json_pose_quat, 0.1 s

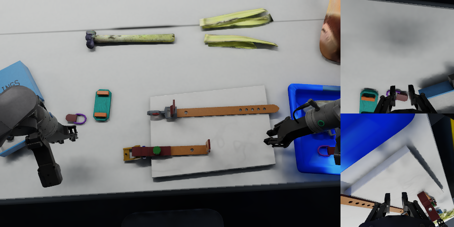R 423 -280 69, -4 48 -88, -81 50 31, 22. L 451 275 74, -1 0 -100, -15 99 0, 25. Camera 279 3 850, 28 -2 -96, -6 -100 0
{"right": {"position": [0.423, -0.280, 0.069], "rotation": [0.094, -0.445, 0.860, 0.232], "gripper": 0.022}, "left": {"position": [0.451, 0.275, 0.074], "rotation": [0.006, 0.073, -0.997, 0.002], "gripper": 0.025}}

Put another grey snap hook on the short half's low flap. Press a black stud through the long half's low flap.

{"right": {"position": [0.427, -0.313, 0.069], "rotation": [0.106, -0.510, 0.828, 0.208]}, "left": {"position": [0.454, 0.292, 0.072], "rotation": [0.006, 0.159, -0.987, 0.003], "gripper": 0.024}}
